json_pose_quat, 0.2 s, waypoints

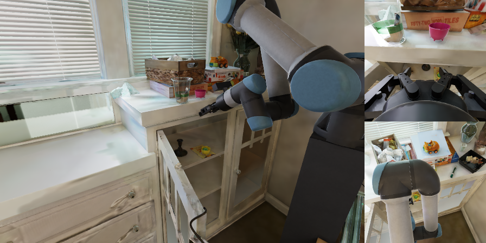R 495 2 342, 80 -12 -59, -15 -99 0, 80. Camera -3 688 637, 64 -67 -38, -72 -70 0
{"arm": {"position": [0.495, 0.002, 0.342], "rotation": [0.032, 0.890, -0.066, 0.450], "gripper": 0.080}}

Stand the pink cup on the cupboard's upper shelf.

{"arm": {"position": [0.499, -0.023, 0.400], "rotation": [0.022, 0.894, -0.043, 0.446]}}
